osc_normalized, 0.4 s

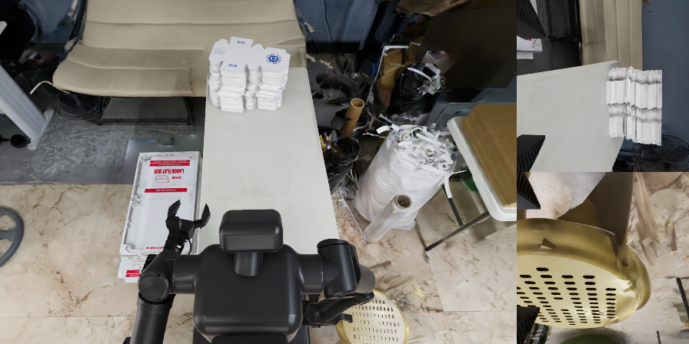R -49 -429 -293, -7 -75 -66, -5 -66 75, 108. L 373 230 118, 95 -16 -27, -17 -99 -1, 108. Camera -190 -10 1261, 52 -2 -85, -2 -100 1

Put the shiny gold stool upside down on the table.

[-0.026, -0.200, -0.191, -0.008, 0.004, -0.049, -1.00, 0.000, 0.000, 0.000, 0.000, 0.000, 0.000, -1.00]
